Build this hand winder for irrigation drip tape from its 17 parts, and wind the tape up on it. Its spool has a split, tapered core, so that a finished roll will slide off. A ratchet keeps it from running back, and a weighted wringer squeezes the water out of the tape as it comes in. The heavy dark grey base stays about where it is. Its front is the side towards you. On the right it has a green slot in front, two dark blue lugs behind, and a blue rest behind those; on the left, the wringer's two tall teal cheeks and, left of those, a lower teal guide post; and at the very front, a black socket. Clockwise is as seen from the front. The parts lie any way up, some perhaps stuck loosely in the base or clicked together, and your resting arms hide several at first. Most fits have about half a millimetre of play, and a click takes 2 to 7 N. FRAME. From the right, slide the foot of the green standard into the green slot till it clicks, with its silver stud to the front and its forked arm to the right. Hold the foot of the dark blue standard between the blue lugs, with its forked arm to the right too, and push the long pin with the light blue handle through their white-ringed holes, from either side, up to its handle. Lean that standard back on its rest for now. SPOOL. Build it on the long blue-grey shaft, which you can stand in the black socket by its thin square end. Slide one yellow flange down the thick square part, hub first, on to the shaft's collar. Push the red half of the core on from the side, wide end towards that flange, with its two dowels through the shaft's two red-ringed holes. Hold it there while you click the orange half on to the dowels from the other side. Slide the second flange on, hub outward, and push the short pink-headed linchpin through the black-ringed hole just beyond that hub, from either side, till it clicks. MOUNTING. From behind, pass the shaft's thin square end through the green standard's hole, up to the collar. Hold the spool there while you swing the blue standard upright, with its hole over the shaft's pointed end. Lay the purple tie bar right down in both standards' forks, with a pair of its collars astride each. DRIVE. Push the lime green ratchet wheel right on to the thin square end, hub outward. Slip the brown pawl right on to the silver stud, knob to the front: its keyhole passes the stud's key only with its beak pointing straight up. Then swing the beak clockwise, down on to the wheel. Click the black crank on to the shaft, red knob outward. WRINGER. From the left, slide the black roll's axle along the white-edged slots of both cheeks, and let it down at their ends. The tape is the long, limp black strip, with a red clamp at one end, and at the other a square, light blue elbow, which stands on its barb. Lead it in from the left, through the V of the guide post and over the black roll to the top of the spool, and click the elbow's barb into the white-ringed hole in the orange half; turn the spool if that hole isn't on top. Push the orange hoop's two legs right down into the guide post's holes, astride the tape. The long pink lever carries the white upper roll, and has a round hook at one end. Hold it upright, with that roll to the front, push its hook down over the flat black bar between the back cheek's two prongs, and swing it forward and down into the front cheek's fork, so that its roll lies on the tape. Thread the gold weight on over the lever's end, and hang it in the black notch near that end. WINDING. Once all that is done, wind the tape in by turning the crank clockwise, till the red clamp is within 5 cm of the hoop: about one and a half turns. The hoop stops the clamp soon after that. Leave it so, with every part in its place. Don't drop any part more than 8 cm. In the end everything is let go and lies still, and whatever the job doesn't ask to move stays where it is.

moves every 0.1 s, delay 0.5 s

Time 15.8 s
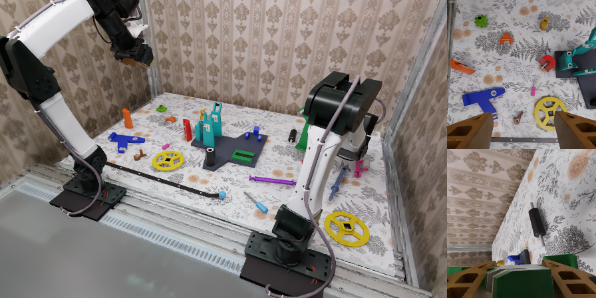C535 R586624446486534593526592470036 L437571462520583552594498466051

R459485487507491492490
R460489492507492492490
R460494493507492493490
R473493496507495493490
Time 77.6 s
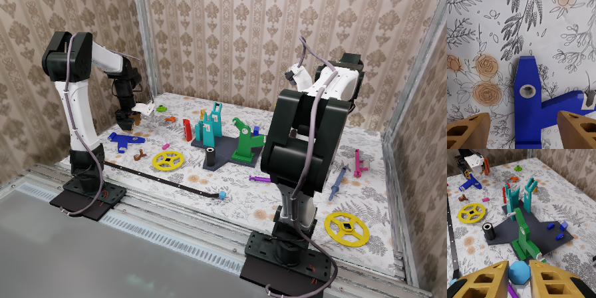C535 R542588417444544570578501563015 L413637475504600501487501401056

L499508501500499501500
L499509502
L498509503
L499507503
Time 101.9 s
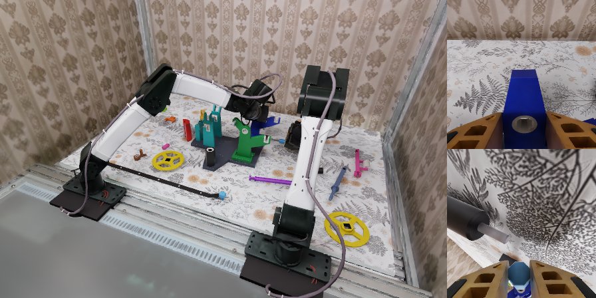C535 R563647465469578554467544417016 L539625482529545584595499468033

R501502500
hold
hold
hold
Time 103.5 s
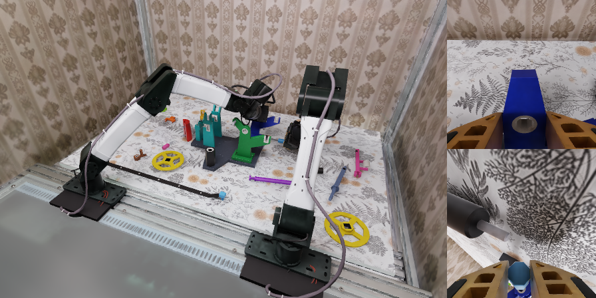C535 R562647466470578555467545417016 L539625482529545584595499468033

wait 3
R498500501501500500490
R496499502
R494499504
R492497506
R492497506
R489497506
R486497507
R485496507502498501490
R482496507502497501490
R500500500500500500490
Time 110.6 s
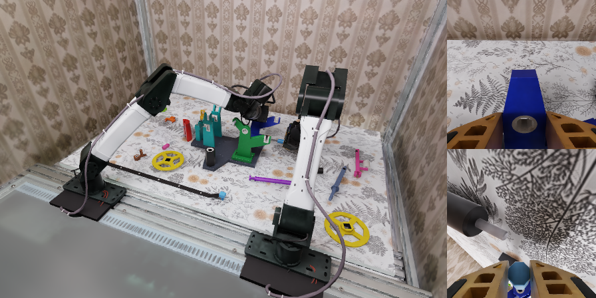C535 R562647466471578556467546418016 L539625482529545584595499468033

R499501499
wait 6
R497500500501500500490
R495498502
R493498504
R491499506
R492500506
R492501505
R493501505
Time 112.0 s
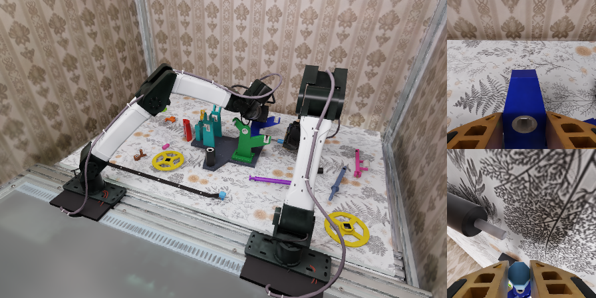C535 R561647465471578555466546418016 L539625482529545584595499468033

R493501504
R491501505
R500500500500500500490
hold
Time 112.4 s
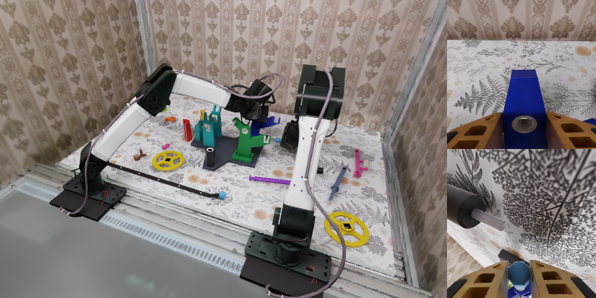C535 R559646466471578556466546418016 L539625482529545584595499468033

hold
hold
R496501501501498502490 L500499500
R493501503502496503490 L500499500499501501490
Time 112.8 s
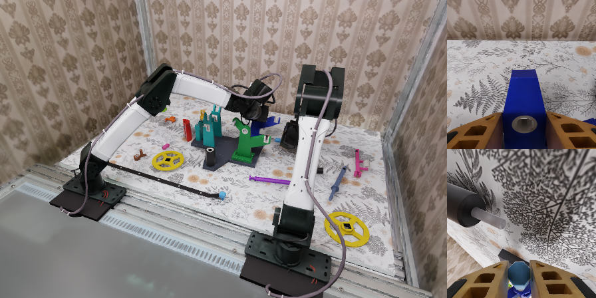C535 R559646466472578556466546418016 L539625482529545584595499468033

R492502503502495504490
R492502503502496504490 L501499500
R492501503502496504490 L501499501500501500490
R492502503502496504490 L501496501500500499490
R492502503502496504490 L501493502
R491502504502496504490 L500494501
R491502504502496504490 L499495499
R491502504502496504490 L498498498
R491502504502496503490 L498501496500500500490
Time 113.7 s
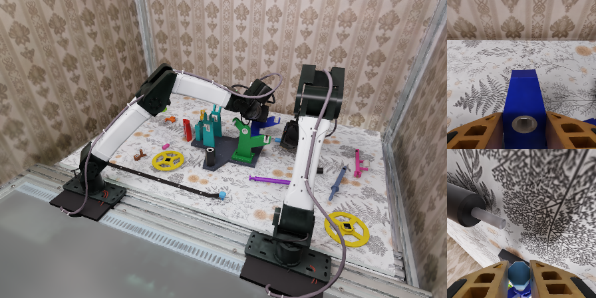C535 R559646466472578556466546418016 L539625482529545584595499468033

R491502504502496503490 L499501496499501501490
R491502504502496503490 L499502497
R491501504502496503490 L500501497
R491501504502496503490 L501500499500501500490
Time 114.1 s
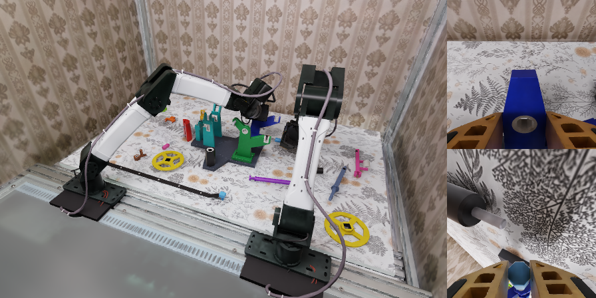C535 R559646466472578556466546418016 L539624483529545584595499468033

R491501504502496503490
R490501504502496503490 L501501500
R490502504502496503490 L500499500500500499490
R490502504502496503490 L500496500500500498490
R490502504502496503490 L499497499
R489502504501496503490 L498498498
R489502504501497503490 L499501497500500500490
R489501504502497503490 L499503496499501501490
R489502504501496503490 L499503497
R488502505501496503490 L500502498500500500490
R488502505501496503490 L499502498
R488502505501496503490 L499503498
R488502504501496503490 L499503498
R488502504501496503490 L499502498
R488502504501496503490 L499502498
R488502504501496503490 L499502498
R488502504501496503490 L499502498
R488502505501496503490 L499503499
R488502504501496503490 L499503499
R488502504501496503490 L499502498
R488501504501496503490 L499502498
R488501504501496503490 L499502498
R488501504501496503490
R488501504501496503490
R488501504501496503490
R488501504501496503490
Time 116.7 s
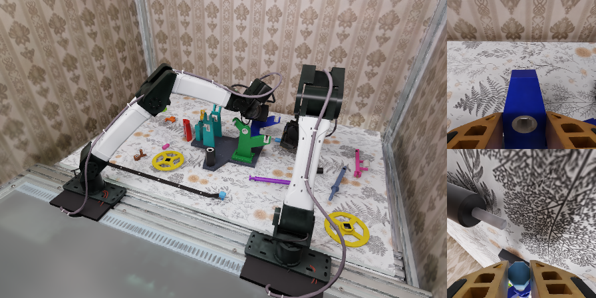C535 R559646466472578556466546418016 L539624483529545584595499468033

R491501503501497502490
R494501501500498501490
R495501501
R496501501500499500490
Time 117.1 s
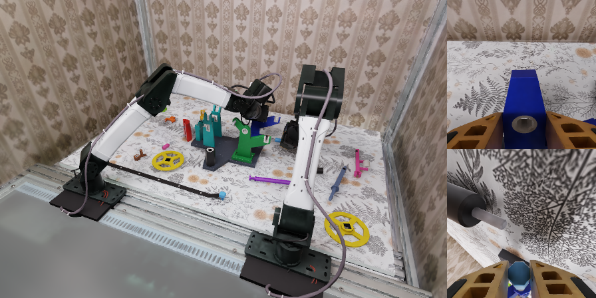C535 R559646466472578556466547418016 L539624483529545585595498468033

R498501500
R500501499
R501501499499500499490
R502502498
R504503498
R504503498
R503503498
R504503498
R504503498
R503503498
R503503498
R503503498
R503503498
R503503498 L499497502
R503503498 L500495503
R503503498 L500494503
R503503498 L500495502
R502503498 L500495502
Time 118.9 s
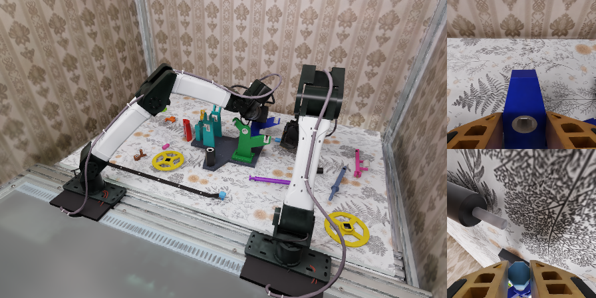C535 R559646466472578556467547418016 L539626482530547583594498467033

R501503498 L500495502
R501503499 L500495503
R501503499 L500495502
R501503499 L500495502
R501502499 L500495502
R501502499 L500495503
R501502499 L500495502
R501502498 L500495502
R501502498 L500496502
R501502499 L501496502
L501496502
R502501499 L501496502
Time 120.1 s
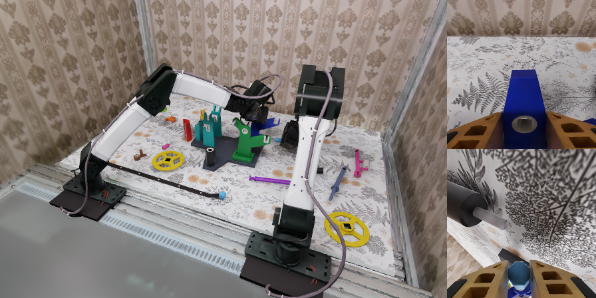C535 R559646466471578556467547418016 L539626482530547583594499467033

R503501499 L502498503500501500490
R503502499 L502500504499501501490
R502502499 L503498505
R502501499 L503498507499500500490
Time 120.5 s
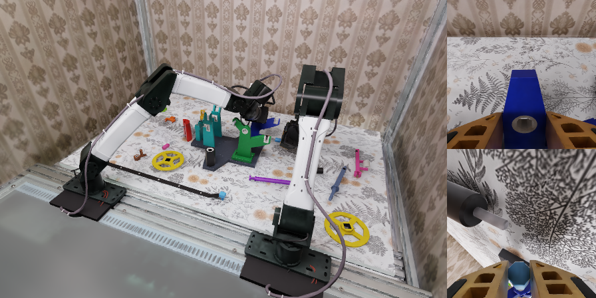C535 R559646466471578556467547418016 L539626482529547583595499467033

R502501499 L502505505
R501501499 L501513503496501500490
R501501499 L501518501495502501490
R501502499 L501518501495502501490
R502501499 L501518501495502501490
R501501499 L501518500495502501490
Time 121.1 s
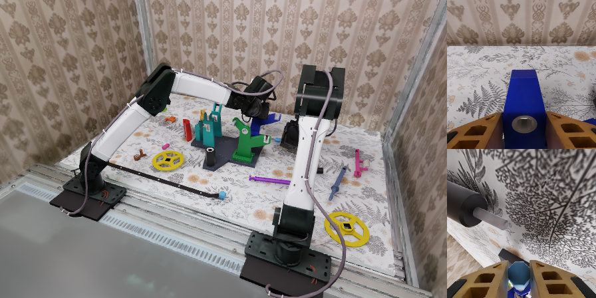C535 R559646466471578556467547418016 L539621483529544585595500468033

R501501499 L501518500495502501490
R501501499 L501517500496501501490
R501501499 L501516500496501501490
R501501499 L501515499497501501490
L501514499
L501513498
L501510498
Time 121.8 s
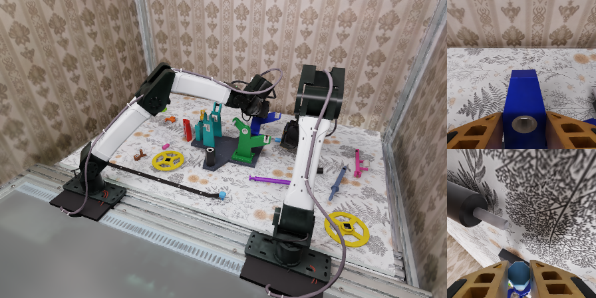C535 R559646466471578556467547418016 L539620484530544585595499468033

L500506498
L500501499
hold
hold
